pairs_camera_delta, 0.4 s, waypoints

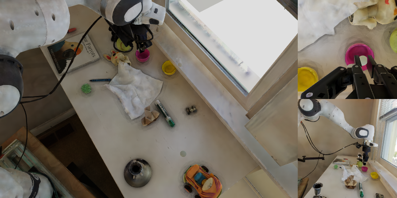R -33 -203 925, 1 45 89, -55 -74 38, 17. Camera 812, -1 -44 -90

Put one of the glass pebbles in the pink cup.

position x=+3 y=+13 z=+26 rotation rx=+0.3 ry=+0.2 rz=-0.3 grip=-14
